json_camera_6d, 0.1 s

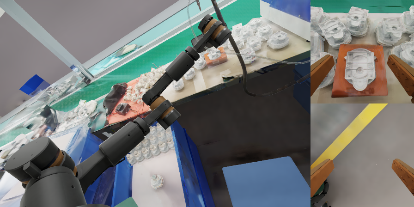R 762 645 202, 67 41 62, 59 23 -78, 72. L 282 -287 740, 42 -8 91, 85 -33 -42, 63. Base. Head 53 59. Camera 511, -51 -61 -61
{"right": {"position": [0.762, 0.645, 0.202], "rotation": [0.459, -0.884, 0.090, 0.588, 0.226, -0.777], "gripper": 0.072}, "left": {"position": [0.282, -0.287, 0.740], "rotation": [-0.335, -0.939, 0.073, 0.845, -0.334, -0.417], "gripper": 0.063}, "base": [0.000, 0.000, 0.000], "head": [0.920, 1.021]}

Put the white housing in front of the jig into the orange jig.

{"done": true}
